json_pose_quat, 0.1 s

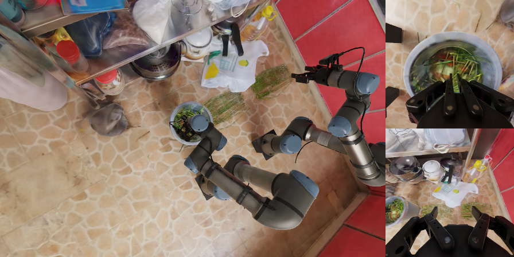R 374 -316 582, 51 0 -86, -2 -100 -1, 88. L 397 226 267, 3 -9 -100, 94 34 -1, 14. Camera 415 509 1404, -4 -25 -97, -47 -85 24
{"right": {"position": [0.374, -0.316, 0.582], "rotation": [0.002, -0.964, 0.011, -0.265], "gripper": 0.088}, "left": {"position": [0.397, 0.226, 0.267], "rotation": [0.038, 0.572, 0.819, -0.031], "gripper": 0.014}}

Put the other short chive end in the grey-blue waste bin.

{"left": {"position": [0.406, 0.258, 0.290], "rotation": [0.037, 0.575, 0.816, -0.031], "gripper": 0.018}}
